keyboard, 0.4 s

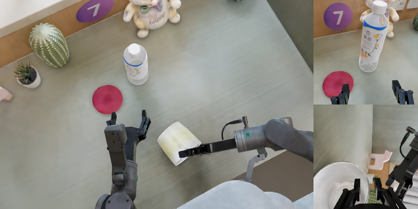R 72 1061 123, -95 25 -17, -24 -97 -11, 24. L -71 1009 215, 2 37 93, 98 -17 4, 72. Camera 1149, 0 97 24, 100 0 0

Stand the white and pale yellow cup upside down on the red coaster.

R> d21 r4 s8 L> d10 f17 s19 k10 e1 l11
